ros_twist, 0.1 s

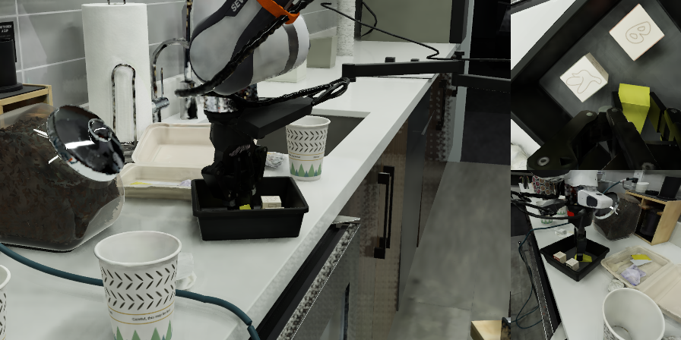R 421 443 23, 6 -9 -99, -78 62 -10, 31. Camera -614 445 385, 96 -2 -28, -2 -100 0

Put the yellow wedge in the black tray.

twist: {linear: {x: 0.001, y: 0.001, z: 0.018}, angular: {x: -0.02, y: -0.02, z: 0.00}}
gripper: {position: 0.042}
